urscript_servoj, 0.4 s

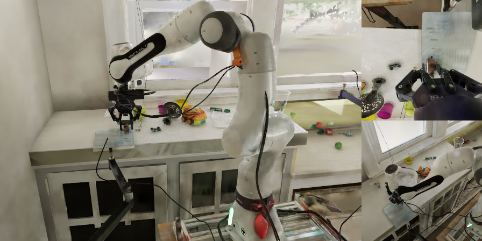R joints 19 9 21 -114 -4 123 46, 451 371 31, 0 0 -100, 5 100 0, 42. Camera -773 439 523, 91 -23 -36, -24 -97 0
servoj([0.3289, 0.1592, 0.3724, -1.9935, -0.0622, 2.1438, 0.7949])
rq_move(132)

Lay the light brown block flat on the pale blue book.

servoj([0.3285, 0.1592, 0.3720, -1.9814, -0.0626, 2.1343, 0.7942])
